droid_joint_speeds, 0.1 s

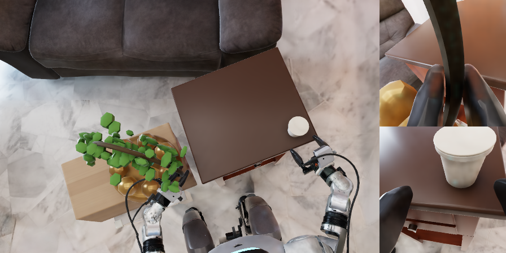R joints 12 -23 -31 9 16 7 49, 264 -309 795, 92 19 -34, 20 -98 1, 77. L joints -5 31 -16 22 -9 -30 -37, 302 87 798, 62 -76 -17, -77 -55 -34, 15. Camera 135 14 1859, 27 1 -96, -29 -95 -9

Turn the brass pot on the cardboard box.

[0.19, 0.11, 0.02, -0.23, 0.00, -0.09, 0.06, 0.00, 0.10, -0.10, -0.02, -0.30, 0.15, 0.34, 0.32, 1.00]
